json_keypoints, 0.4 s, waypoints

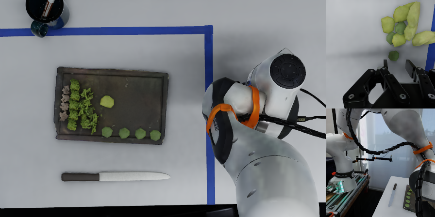R 531 -292 63, -1 -2 -100, 20 98 -2, 44. Camera 450 -32 1117, 7 -1 -100, -15 -99 0
{"arm": {"points": [531.5, -289.1, 182.6, 524.4, -323.2, 63.4, 537.4, -260.2, 62.0]}}

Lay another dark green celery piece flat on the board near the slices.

{"arm": {"points": [531.9, -290.2, 132.5, 525.4, -321.6, 12.5, 538.3, -258.5, 12.6]}}
